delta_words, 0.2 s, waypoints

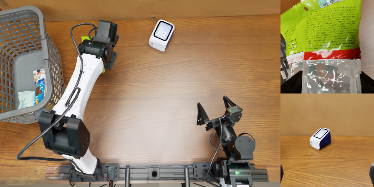R 240 718 210, -28 3 96, 96 10 27, 102. L -186 713 403, -30 84 45, 86 44 -27, 60. Camera 904, -3 95 33, 100 3 0

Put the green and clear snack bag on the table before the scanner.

R right 0 L right 13 down 75 near 8 tipnear 5 ccw 4 tipright 3 close 6
